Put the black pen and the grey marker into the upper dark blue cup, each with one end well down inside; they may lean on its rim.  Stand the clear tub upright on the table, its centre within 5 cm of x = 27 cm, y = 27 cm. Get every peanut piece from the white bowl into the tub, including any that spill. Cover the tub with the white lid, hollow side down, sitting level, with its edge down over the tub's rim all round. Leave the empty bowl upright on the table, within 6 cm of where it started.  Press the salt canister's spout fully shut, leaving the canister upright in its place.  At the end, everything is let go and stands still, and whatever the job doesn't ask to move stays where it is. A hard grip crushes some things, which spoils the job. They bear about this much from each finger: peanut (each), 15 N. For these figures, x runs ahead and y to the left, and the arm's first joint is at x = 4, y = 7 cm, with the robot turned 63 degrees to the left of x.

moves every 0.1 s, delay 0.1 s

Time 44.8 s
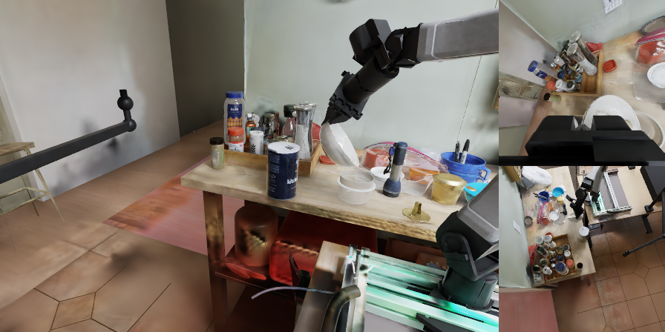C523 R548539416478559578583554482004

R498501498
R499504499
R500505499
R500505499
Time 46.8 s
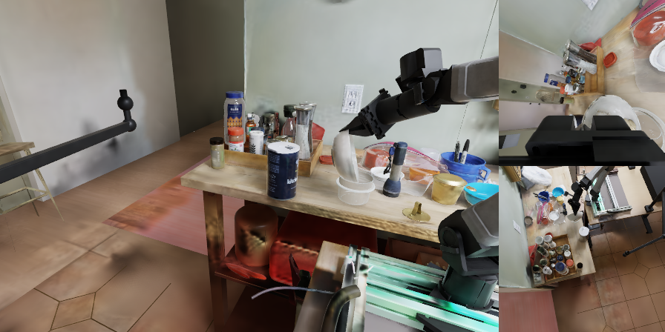C523 R560544413461542582554583483004

R509473495513495521497
R510474494512495521497
R511476493512495521497
R511477492512496520497
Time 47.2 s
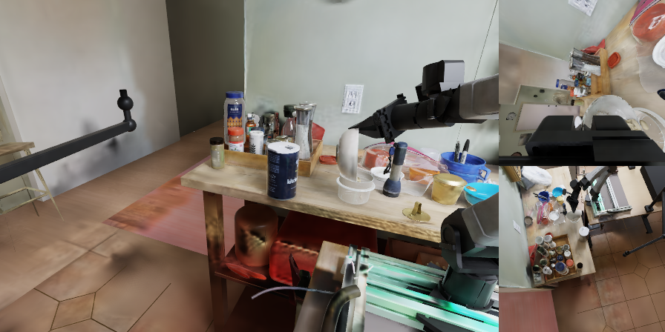C523 R565543413455529584536592488004

R509478491511496518497
R507479492511496515497
R505480493510495512497
R505482494509496511497
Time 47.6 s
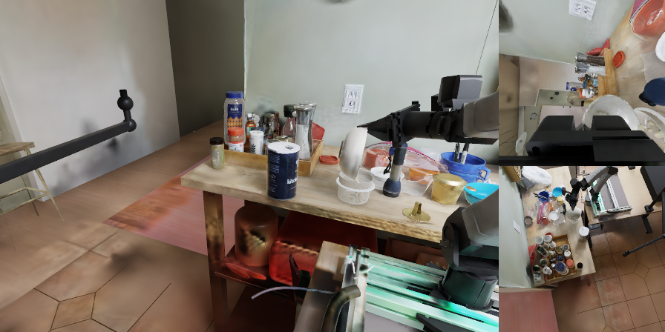C523 R569541411451516586522597494004

R506486495507497510497
R507491495505497510497
R507493496504498509497
R505494497503498507497
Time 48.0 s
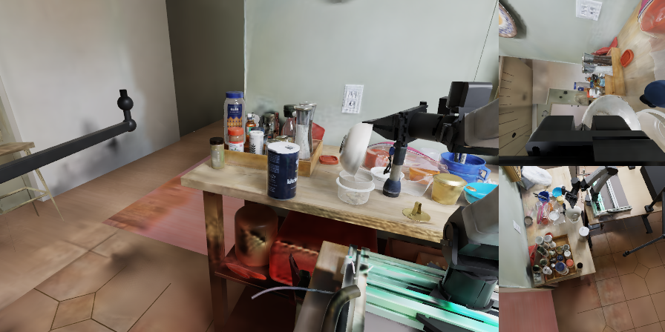C523 R571539410449508586513599499004

R503493498503498505497
R502494498503498503497
R502496499
R502498499
